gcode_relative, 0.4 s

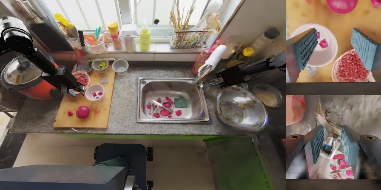R 594 -658 280, 32 10 -94, -88 -34 -34, 26. L 469 160 333, 0 0 -100, -10 99 0, 48. Base. Camera 187 -213 920, 43 2 -90, 2 -100 -1

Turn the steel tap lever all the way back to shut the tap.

T1 G91 G1 X-5.4 Y-0.1 Z21.3 A0.1 B-0.2 C0.2 S31.3
T2 G91 G1 X0.0 Y0.0 Z0.0 A0.0 B0.0 C0.0 S50.7
